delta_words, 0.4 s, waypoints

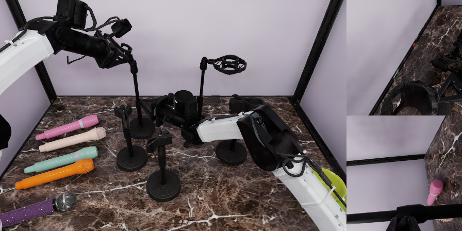R -112 507 679, -82 1 57, -4 100 -8, 16. L -164 327 693, 62 53 58, 49 32 -81, 36. Camera 648, -1 64 77, 100 1 0

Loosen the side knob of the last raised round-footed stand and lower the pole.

R left 7 down 2 near 4 tipaway 5 tipright 4 close 16 L left 2 up 7 away 4 tipaway 2 ccw 1 tipright 1 close 36
